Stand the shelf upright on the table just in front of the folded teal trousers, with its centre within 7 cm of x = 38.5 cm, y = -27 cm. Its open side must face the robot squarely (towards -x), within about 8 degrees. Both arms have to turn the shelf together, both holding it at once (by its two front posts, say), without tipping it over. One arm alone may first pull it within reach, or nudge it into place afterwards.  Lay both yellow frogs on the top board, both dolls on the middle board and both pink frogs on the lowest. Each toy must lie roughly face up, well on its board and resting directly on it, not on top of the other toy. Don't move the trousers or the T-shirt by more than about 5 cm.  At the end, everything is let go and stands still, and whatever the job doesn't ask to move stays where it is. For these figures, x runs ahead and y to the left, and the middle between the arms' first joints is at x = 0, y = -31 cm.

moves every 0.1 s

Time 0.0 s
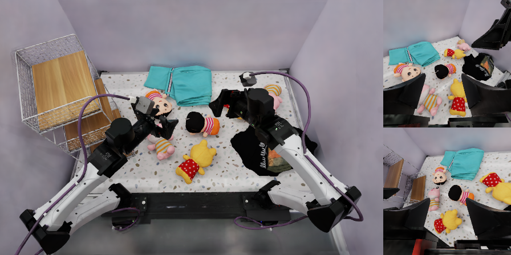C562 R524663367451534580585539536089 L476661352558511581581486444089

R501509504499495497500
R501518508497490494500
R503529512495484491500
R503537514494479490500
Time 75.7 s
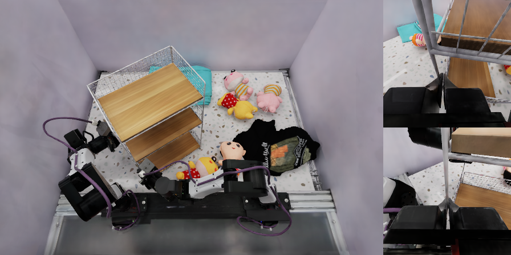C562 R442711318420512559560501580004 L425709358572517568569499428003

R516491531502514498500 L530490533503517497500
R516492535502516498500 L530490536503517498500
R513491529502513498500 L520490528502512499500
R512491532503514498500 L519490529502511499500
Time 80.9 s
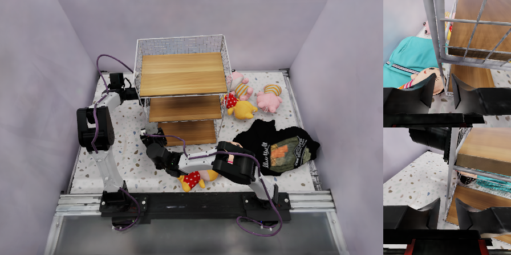C562 R452708361464511592593494537039 L458708405596516522523500403040

R497508491496497505511 L496507490498501499510
R501508486497498503511 L490502492499501499510
R506507483498499501508 L485498494500501499508
R509506482 L484496494
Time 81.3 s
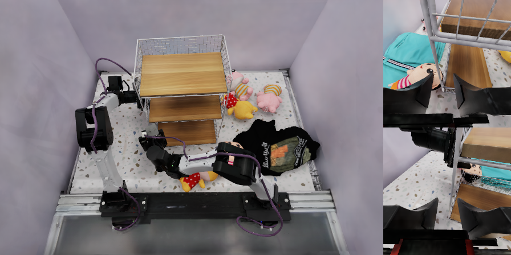C562 R451709357460512591591498540049 L455710403596516522523497403049

R510503486 L488494497
R511502490 L491494498
R512503492499503500500 L493497497
R513505493499504499500 L493499497
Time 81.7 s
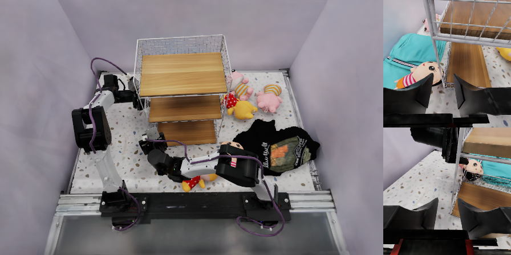C562 R452708354458512590591500542049 L451707402596516522523500403050

R513506492499504499500 L492502498
R513506494499504498500 L494504498
R512507496499503498500 L497504499
R511508499500503498500 L500503499
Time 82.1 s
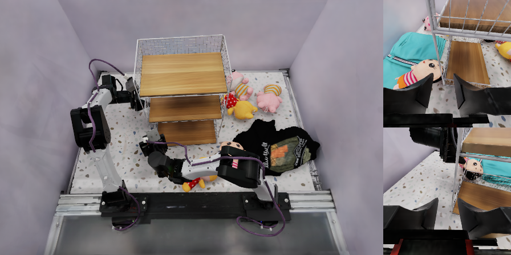C562 R452707351458512590591501542049 L449707401596517522523499403050

R511509500500503497500 L502501501
R511510501500503497500 L502501502
R510509501500503497500 L502500503
R509507501500503497500 L501501502
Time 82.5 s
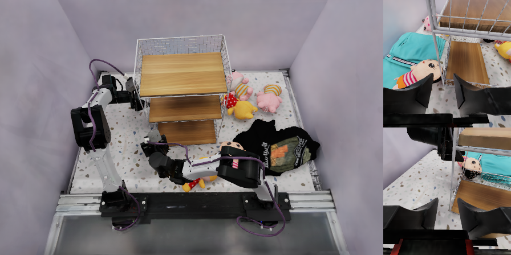C562 R454709351460512591591500541049 L449707401596516522522499402050

R506503501
R503501501
hold
hold
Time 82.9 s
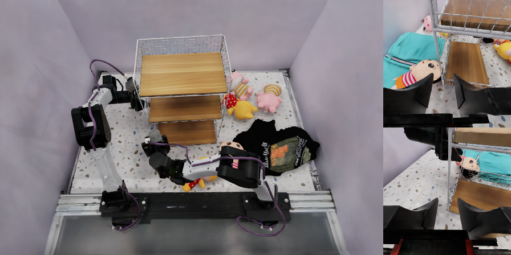C562 R455709352461512591592499539049 L449708401597515521522498402050

hold
hold
R500486495499500500500
R501472491499501501500
R501467490
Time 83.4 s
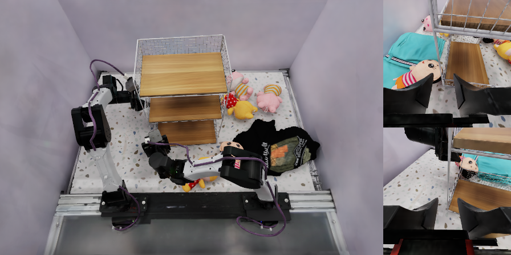C562 R456706350462513591592498539049 L449708401597515521522498402050

R500459489499501504500 L494493494501498502513
R499457489499501504500 L489485487502496504513
R499455489498500503500 L484478480503494506510
R498465492498500503500 L485479480503494506500
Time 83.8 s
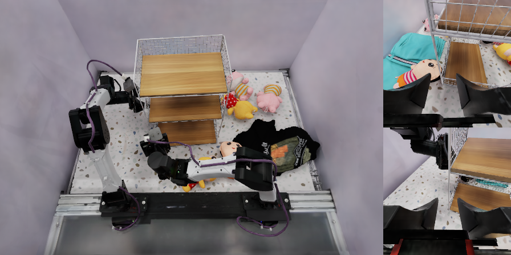C562 R457693347461512591592502539049 L447704399596515524524499403062

R498463492498499503500 L484478474503492508514
R499463491498499502500 L484483468502491510513
R499459489498498502500 L481487461500488512509
R498465491498498502500 L483489472501490510500
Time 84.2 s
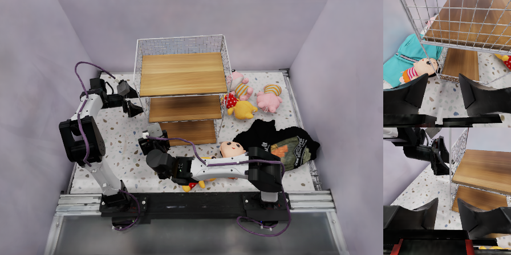C562 R457684344460512591592504540049 L444698391594519529529504404075

R499461492498497503500 L485491471501489511514
R500461493498497502500 L488497468499489511514
R499458492498496502500 L488503459497487512510
R497465493498495502500 L489501470498489511500
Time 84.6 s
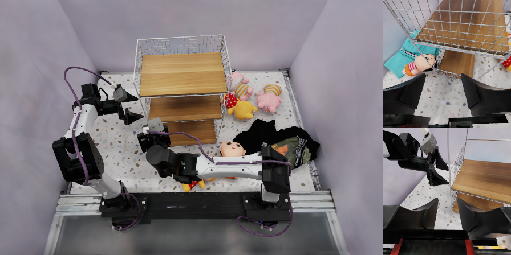C562 R459671342458512590591507541049 L441691380589526539537510408088

R498463493499494502500 L492503470498489511500
R499463495499494501500 L495510468496489511500
R499458495499493500500 L496517459493487512500
R498465496499494500500 L496513468495489510500
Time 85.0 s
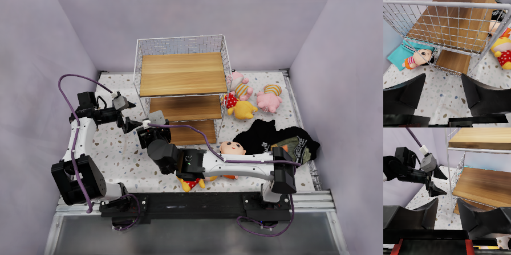C562 R460659341455511589589510544049 L441690369583532545543514411088

R502463498500494499500 L498514469495488510500
R505464500500495497500 L502522466492488510500
R507460502501495496500 L504530459490487511500
R505468503501496496500 L504523470493490510500
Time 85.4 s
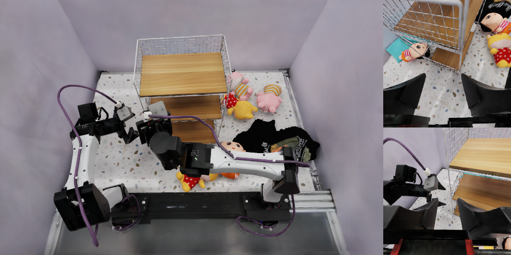C562 R462649340453510588588510546049 L442691360577539550548516414088

R510468505502496496500 L505523471492490510500
R514469508502497494500 L506529470489489509500
R516464510503498493500 L509537462486488510500
R513469508502498495500 L505530469489488509500
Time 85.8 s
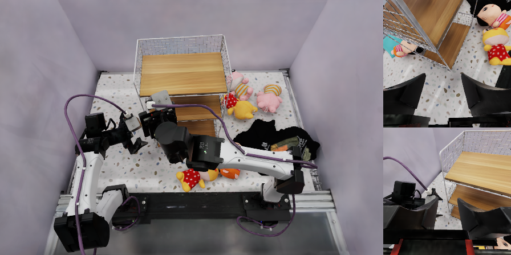C562 R467637342453509588588507547049 L448694348572547552550517415088

R507481504502498496500 L504528471489488509500
R501495502501497496500 L505530471487487509500
R496502502500497496500 L508534468486488509500
R494503502500497496500 L510532465485488509500
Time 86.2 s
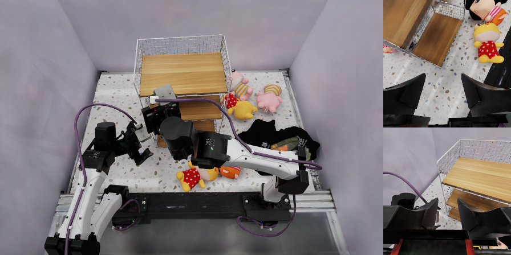C562 R469634342453509588588506547049 L454698338568555549550514415088

R494502503500498497500 L509528467486486510500
R494501503500498498500 L511521470488486509500
R494500503 L511518474489486509500
R494502502 L512514481491485509500
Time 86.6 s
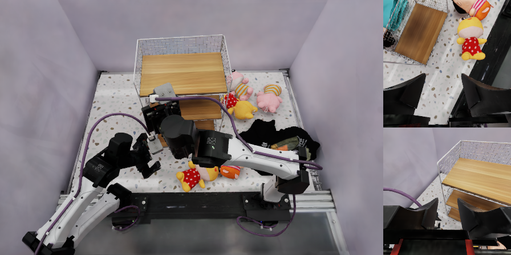C562 R469632342452509587587505548049 L463701324566564541546509412088

R494505501 L515507486494485508500
R494507501 L522500491497486506500
R496505501 L528493497500487504500
L528490503503487501500
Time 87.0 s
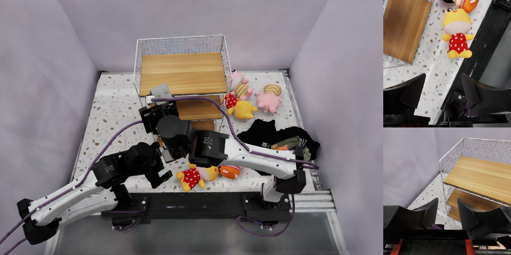C562 R467634343451510587587503549049 L470704316560572533544505410088

R501498500 L532492505505488499500
R502496500 L537494506506489498500
R502497500 L544494504507491496500
R502497500 L537492508507491495500
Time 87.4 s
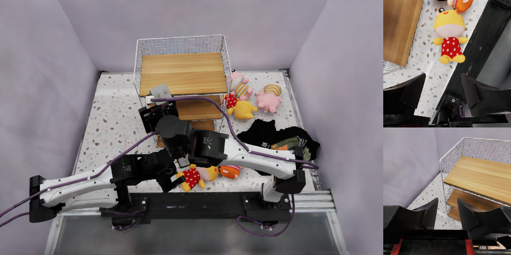C562 R467635343451510587587503549049 L481707311554578531542507410088

R502497500 L537497510507491494500
R502497500 L538501511507492493500
R502497500 L543504509507494493500
R502497500 L538503508507494493500
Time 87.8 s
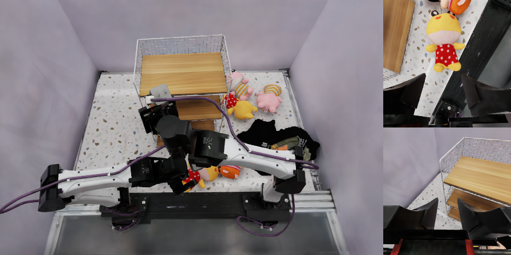C562 R467635343451510587587503549049 L489712310551581531542508410088

R502497500 L531504511507494492500
R502497500 L525502513507493491500
R502498500 L521505514507493492500
R502498500 L516509513506494494500
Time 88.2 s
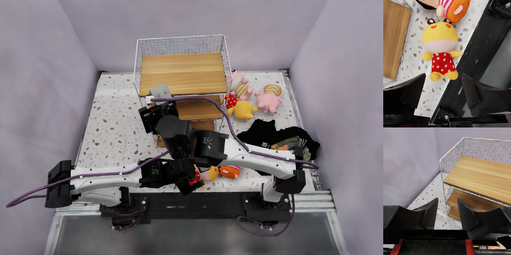C562 R467635343451510587587503549049 L496715311553579532543508410088

R502498500 L512511512506494496500
R502498500 L508512510505494496500
R502498500 L505512510505494497500
R502498500 L504512510505494498500
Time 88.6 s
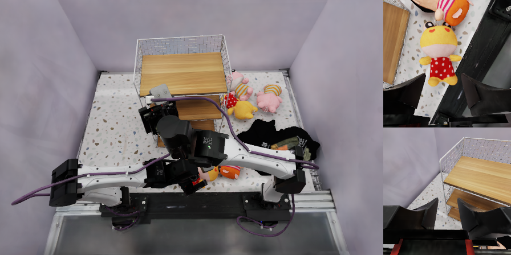C562 R467635343451510587587503549049 L499717311554578532543507410088

R501498500 L504512510505495498500
L503512509505495498500
L501510509505495498500
L500507509505495498500
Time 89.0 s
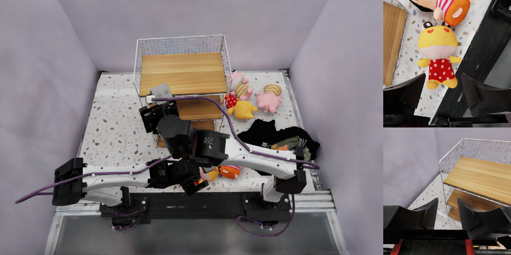C562 R468634343451510587587504549049 L500720312553578532543507410088

L500505509505495497500
L499504509505495498500
L498505508505495498500
L498504508505495498500
